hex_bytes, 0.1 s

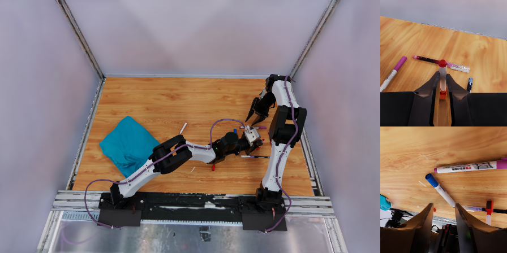R 289 894 558, -35 93 -7, 85 29 -44, 30. L 317 888 436, 96 3 29, 29 -1 -96, 8. Camera 970, -1 86 51, 100 1 0

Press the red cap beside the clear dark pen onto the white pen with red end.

800800800800800800A508068018037FD7F1808FFF
